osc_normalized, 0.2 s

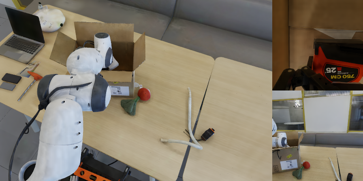R 648 258 34, -12 0 -99, 90 41 -11, 76. Camera 85 -210 1043, 48 23 -85, 42 -91 0

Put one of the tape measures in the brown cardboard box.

[0.000, 0.001, -0.004, 0.000, 0.000, 0.000, 0.14]
